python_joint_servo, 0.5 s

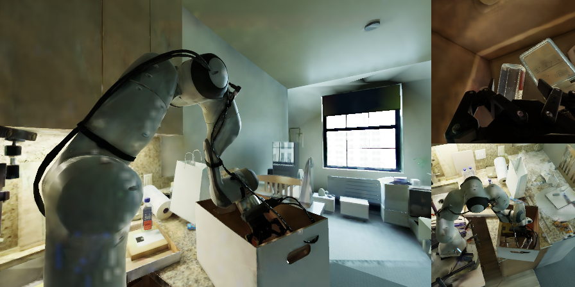R joints -7 29 1 -124 -60 137 1, 516 -159 103, -6 -60 -80, -72 58 -38, 88. Camera -107 -349 498, 81 59 1, 59 -81 -1
arm.servo_j([-0.115, 0.510, 0.010, -2.171, -1.043, 2.391, 0.012])
arm.gripper.move(0.088)

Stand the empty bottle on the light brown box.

arm.servo_j([-0.114, 0.662, -0.016, -2.060, -1.080, 2.442, 0.028])
